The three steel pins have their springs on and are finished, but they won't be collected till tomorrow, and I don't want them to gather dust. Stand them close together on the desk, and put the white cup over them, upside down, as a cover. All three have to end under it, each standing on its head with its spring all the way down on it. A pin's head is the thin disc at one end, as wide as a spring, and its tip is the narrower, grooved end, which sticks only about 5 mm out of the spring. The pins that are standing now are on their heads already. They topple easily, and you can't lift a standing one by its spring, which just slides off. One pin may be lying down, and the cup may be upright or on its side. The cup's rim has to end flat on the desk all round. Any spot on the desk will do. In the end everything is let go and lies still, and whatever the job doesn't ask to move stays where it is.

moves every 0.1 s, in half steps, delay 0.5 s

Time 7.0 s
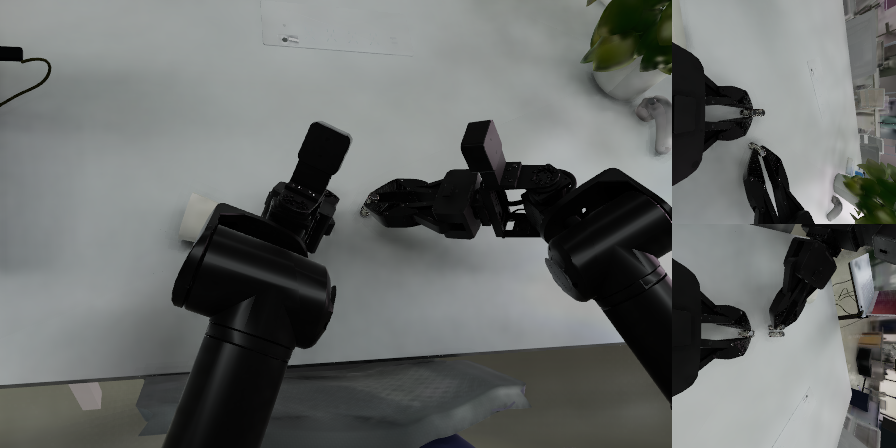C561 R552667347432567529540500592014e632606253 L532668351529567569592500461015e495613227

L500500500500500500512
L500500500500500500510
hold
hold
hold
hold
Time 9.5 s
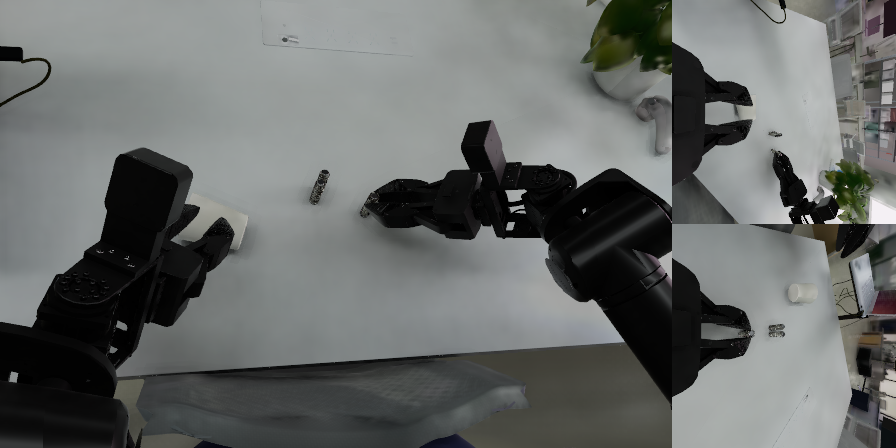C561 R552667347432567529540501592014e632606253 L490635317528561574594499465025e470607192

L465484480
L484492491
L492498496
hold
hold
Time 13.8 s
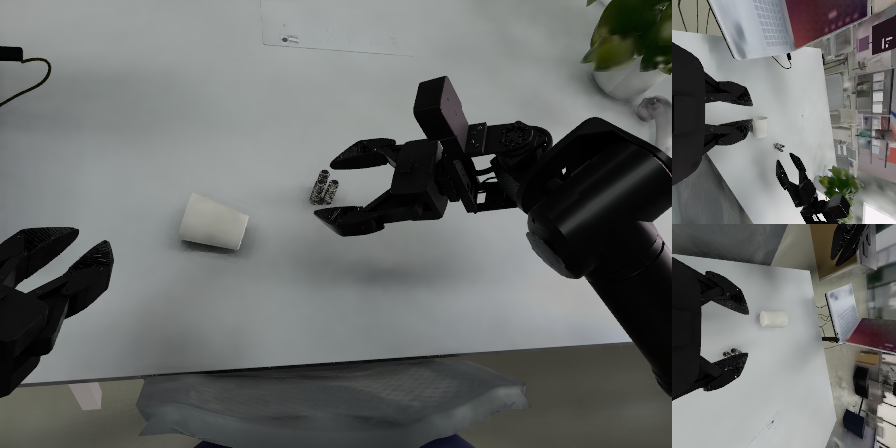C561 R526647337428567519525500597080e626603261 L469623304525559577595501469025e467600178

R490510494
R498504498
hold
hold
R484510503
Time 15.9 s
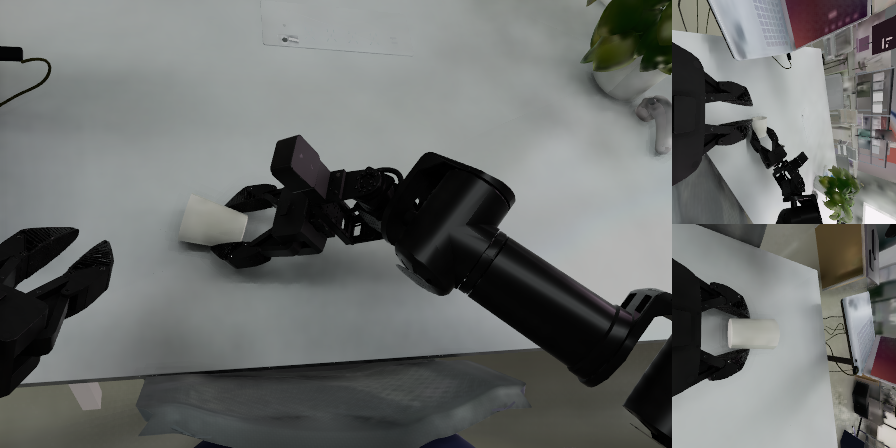C561 R497672332426567512517500599058e603598268 L469623304525559577595501469025e467600178

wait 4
R502484500
R502468500
R500434504508496500490
R498410506516490503490
R509414514544472502490e569482527
R523432523566458499490e583476530
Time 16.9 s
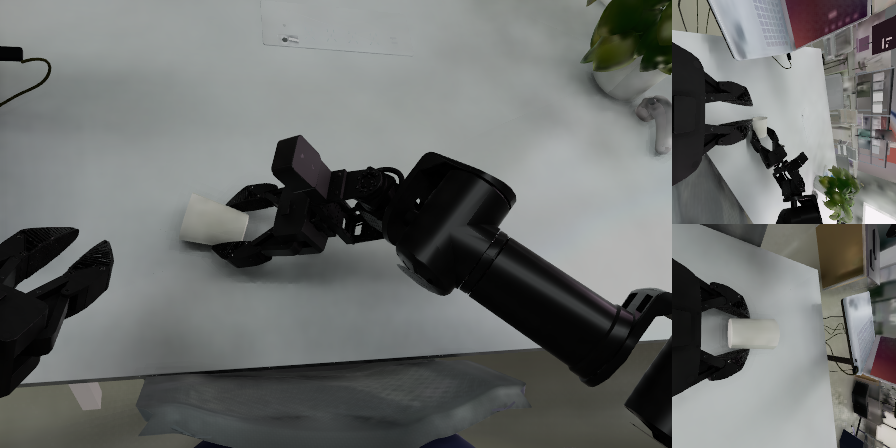C561 R497672332427567512517500599058e604598268 L469623304525559577595501469025e467600178

R539452524576452493490
R535452520576450493490
R533452522574450493490
R535454526574450493490
R537462528575450489490
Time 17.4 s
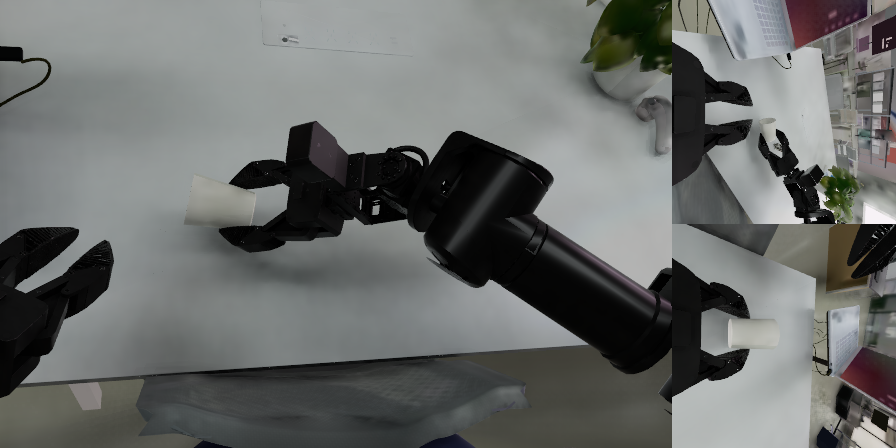C561 R500657334425564516504480598058e614596271 L469623304525559577595501469025e467600178

R539468530575450487490
R537472530573448483490
R539478532571450479490
R537482532571450475490e505450530
R537486530569448471490e503452526
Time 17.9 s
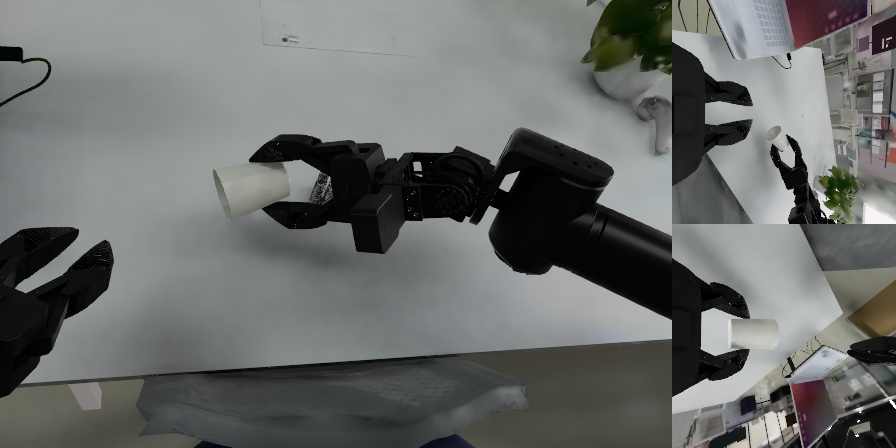C561 R508646338419555522464425555058e630588278 L469623304525559577595501469025e467600178

R535490530567450469490
R533492532567452469490
R531498523566452467490
R529500519566452465490
R525498519559456469490
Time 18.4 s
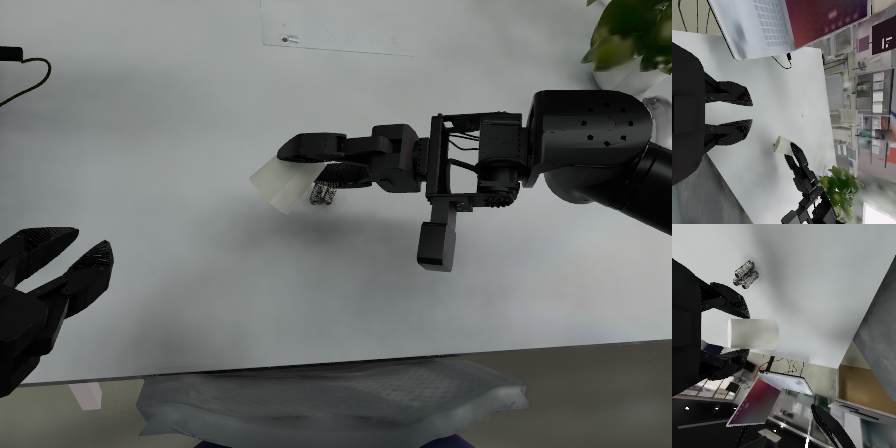C561 R518643344420557519440422479058e634575285 L469623304525559577595501469025e467600178

R521496517553460472490
R514496511537472480490
R508496506525482487490
R500494502512492495490
R496494500
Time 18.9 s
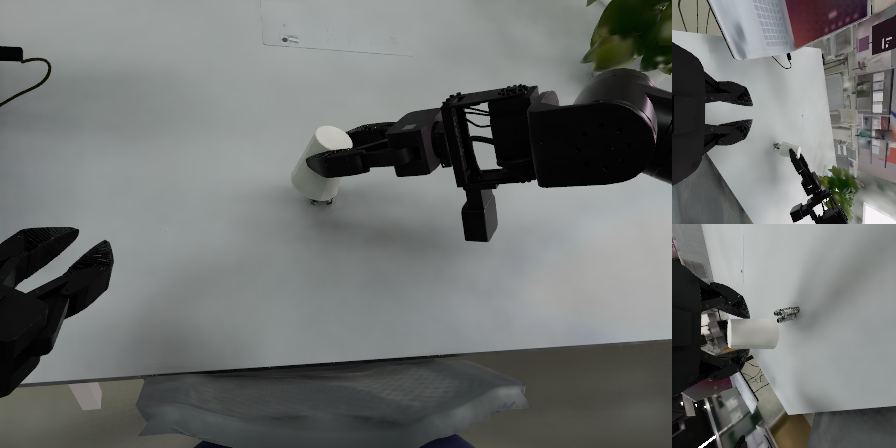C561 R529645351431568524449478417058e635564290 L469623304525559577595501469025e467600178

R494492502
R494492502
R494492502
R494492500
R494494500
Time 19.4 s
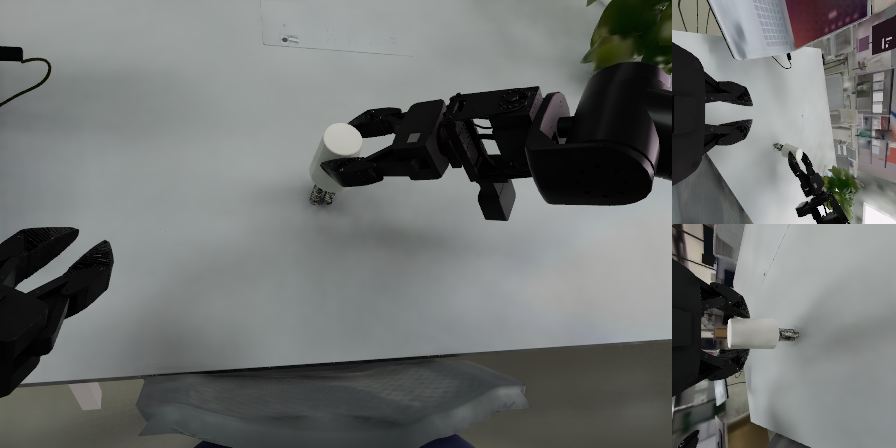C561 R532645353435571528460500408058e636560291 L469623304525559577595501469025e467600178

R496496500
hold
hold
hold
R500514500
R500528500500500502490
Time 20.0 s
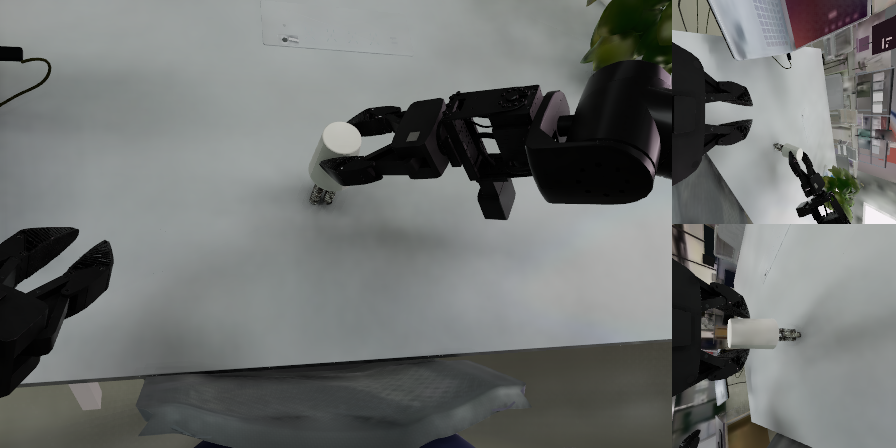C561 R531645353435571528460500408058e636560291 L469623304525559577595501469025e467600178

R502550496
R506564494
R504566494
R504566496
R504556496
R504548494
R504534496
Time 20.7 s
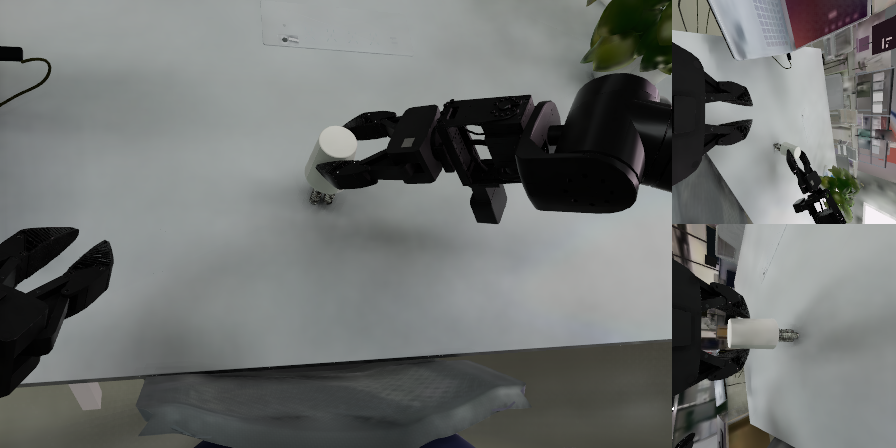C561 R531649353434569529460500408058e635563291 L469623304525559577595501469025e467600178

R504528496
R504518498
R502510496
R500506496
R500504498
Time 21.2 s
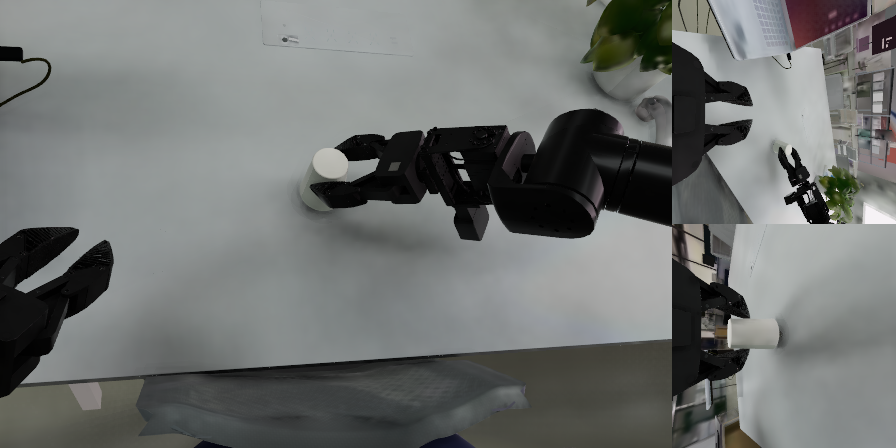C561 R531661353434570529460500408058e631569290 L469623304525559577595501469025e467600178

R500504498
R502504498
R502504498
R502504498
hold
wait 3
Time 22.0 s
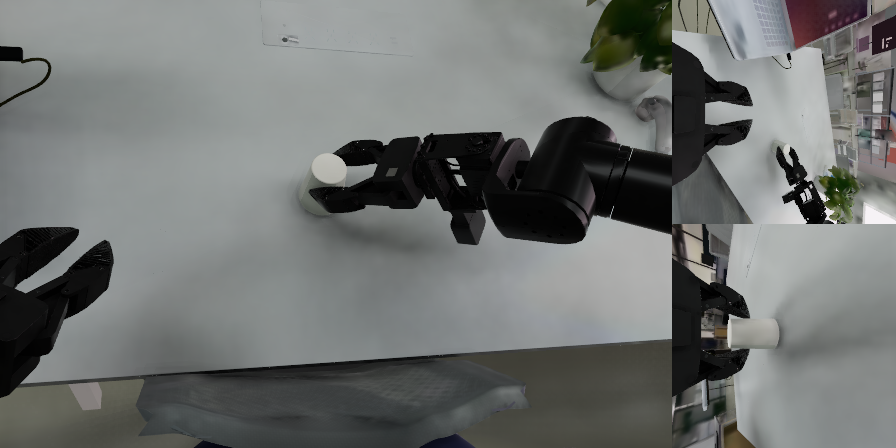C561 R531664353434570529460500408058e630571289 L469623304525559577595501469025e467600178

R500500500500500502527
R500500500500500502527
R504502500500500500523
R502500500500500500511
hold
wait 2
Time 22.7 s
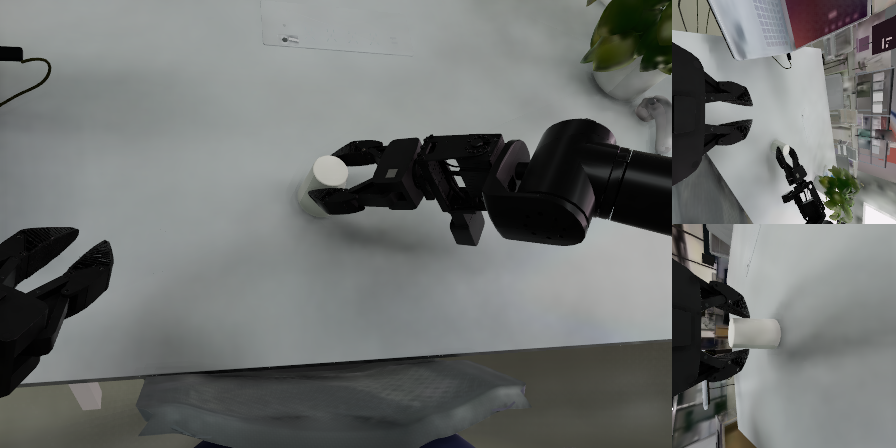C561 R531664353434569528460500408067e630571289 L469623304525559577595501469025e467600178

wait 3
R508490496
R518482493
R537462488
R547446482
R549444484
R541450486
